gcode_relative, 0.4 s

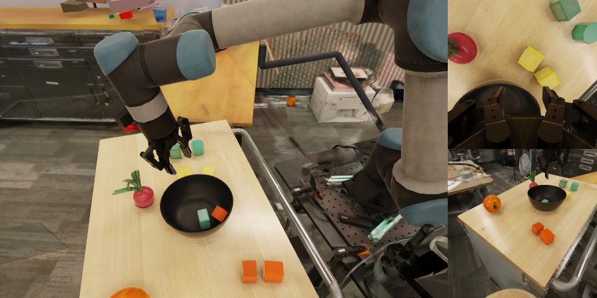R 577 -110 115, -26 1 -97, -77 -60 20, 50. Camera 604 360 547, -22 -73 -65, -96 29 0

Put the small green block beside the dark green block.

G91 G1 X-12.0 Y55.5 Z-7.7 A5.2 B-9.6 C29.9 S49.9
